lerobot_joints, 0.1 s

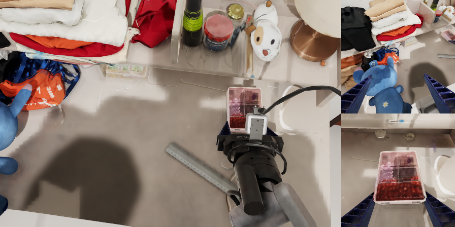R joints -6 -23 32 -107 16 48 -47, 435 -145 45, 81 9 -57, 11 -99 0, 85. L joints 65 51 68 -129 125 52 135, 247 421 343, 76 -30 -58, -36 -93 2, 103. Camera 150 2 882, 33 5 -94, 14 -99 0
{"right_j1.pos": -6.0, "right_j2.pos": -23.0, "right_j3.pos": 31.7, "right_j4.pos": -107.4, "right_j5.pos": 15.8, "right_j6.pos": 47.7, "right_j7.pos": -47.2, "right_grip.pos": 82, "left_j1.pos": 64.8, "left_j2.pos": 50.8, "left_j3.pos": 68.3, "left_j4.pos": -129.0, "left_j5.pos": 124.8, "left_j6.pos": 51.8, "left_j7.pos": 135.2, "left_grip.pos": 100}

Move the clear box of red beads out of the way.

{"right_j1.pos": -5.4, "right_j2.pos": -24.8, "right_j3.pos": 32.7, "right_j4.pos": -108.7, "right_j5.pos": 14.5, "right_j6.pos": 46.6, "right_j7.pos": -47.8, "right_grip.pos": 68, "left_j1.pos": 64.8, "left_j2.pos": 50.8, "left_j3.pos": 68.3, "left_j4.pos": -129.0, "left_j5.pos": 124.8, "left_j6.pos": 51.8, "left_j7.pos": 135.2, "left_grip.pos": 100}
